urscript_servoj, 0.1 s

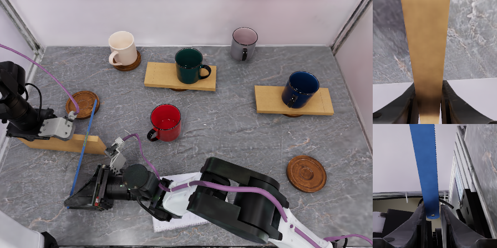R joints 67 137 71 64 -19 87, 142 274 92, 6 100 -5, 2 -5 -100, 12. L joints 15 103 76 -63 0 110, 322 425 84, 2 2 -100, -99 10 -1, 16. Camera 1 -5 718, 49 0 -87, 0 -100 -1
servoj([1.1752, 2.3946, 1.2334, 1.1119, -0.3259, 1.5160]) # right
rq_move(217) # right
servoj([0.2633, 1.7971, 1.3347, -1.1047, 0.0042, 1.9217]) # left
rq_move(206) # left

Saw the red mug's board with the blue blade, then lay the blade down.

servoj([1.0408, 2.4177, 1.3469, 1.0424, -0.4427, 1.5582]) # right
rq_move(255) # right
servoj([0.2628, 1.8018, 1.3145, -1.0950, -0.0129, 1.9127]) # left
rq_move(255) # left
